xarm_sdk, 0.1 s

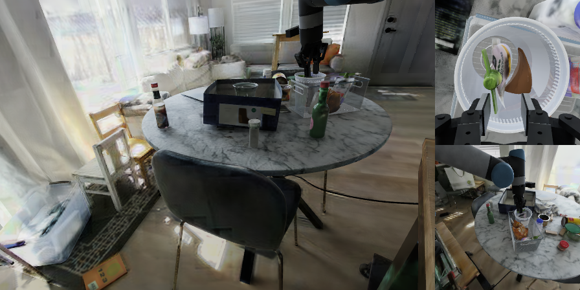R 537 -286 168, -10 -19 -98, -46 -86 21, 29. Camera 277 586 334, 58 -66 -49, -77 -63 -7
arm.set_servo_cartesian([537.5, -286.5, 167.6, 167.7, -0.2, -28.0])
arm.set_gripper_position(295)

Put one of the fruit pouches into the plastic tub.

arm.set_servo_cartesian([537.5, -286.4, 186.5, 167.7, -0.1, -28.0])
arm.set_gripper_position(296)
